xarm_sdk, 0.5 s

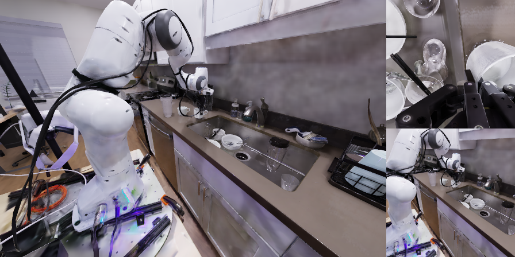R 646 307 69, 11 12 -99, 16 98 14, 5. Camera 29 -416 412, 53 72 -45, 80 -60 -1
arm.set_servo_cartesian([646.2, 307.5, 68.9, 172.0, 5.1, 169.8])
arm.set_gripper_position(50)

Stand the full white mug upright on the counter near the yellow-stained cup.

arm.set_servo_cartesian([657.4, 374.6, 78.9, 173.4, 5.7, 174.2])
arm.set_gripper_position(0)
